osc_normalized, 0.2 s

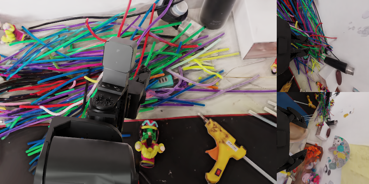R 265 -449 249, 76 30 -58, 37 -93 1, 92. L 451 168 76, 69 -31 -66, -38 -92 4, 12. Camera 151 200 767, 33 -4 -94, -10 -99 0

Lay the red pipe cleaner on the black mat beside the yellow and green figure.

[0.000, 0.000, 0.000, 0.000, 0.000, 0.000, -1.00, 0.076, -0.024, -0.036, 0.005, -0.003, -0.002, 0.76]
